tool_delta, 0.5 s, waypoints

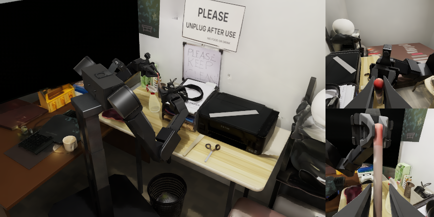R -8 931 1572, -55 -14 82, 83 -7 55, 28. L -32 847 1592, 72 8 -69, -69 1 -72, 13. Camera 1255, 0 56 83, 100 0 0

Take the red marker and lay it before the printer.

R499499501500500500472 L500500500500500500487
